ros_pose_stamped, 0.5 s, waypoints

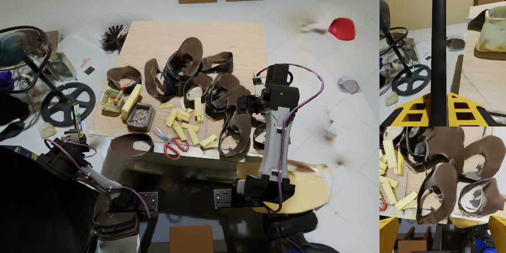R 276 -274 297, 46 1 -89, -2 -100 -2, 93. L 316 505 53, 97 12 -20, 9 -98 -16, 9. Camera -145 -29 963, 47 0 -88, -4 -100 -2
right_pose: {position: {x: 0.2757, y: -0.2744, z: 0.2973}, orientation: {x: -0.972, y: 0.010, z: -0.234, w: 0.006}}
right_gripper: {position: 0.0930}
left_pose: {position: {x: 0.3159, y: 0.5051, z: 0.0531}, orientation: {x: -0.776, y: 0.016, z: -0.624, w: 0.089}}
left_gripper: {position: 0.0091}

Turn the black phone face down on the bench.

left_pose: {position: {x: 0.3179, y: 0.5113, z: 0.0692}, orientation: {x: -0.620, y: 0.448, z: -0.465, w: 0.446}}
left_gripper: {position: 0.0000}
